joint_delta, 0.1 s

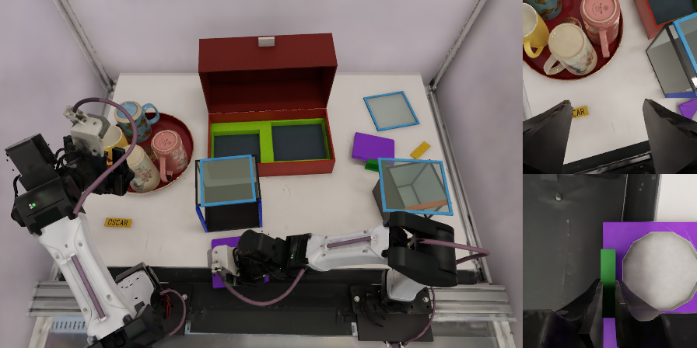R joints 80 93 46 3 -14 -11, 39 88 52, -11 72 -68, 99 12 -3, 12. L joints 32 53 76 -65 36 29, 214 339 306, 79 -21 -58, -26 -97 0, 70. Camera -174 9 981, 49 2 -87, 1 -100 -1

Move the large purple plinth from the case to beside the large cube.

R490517495551495492488 L500500500500500500499
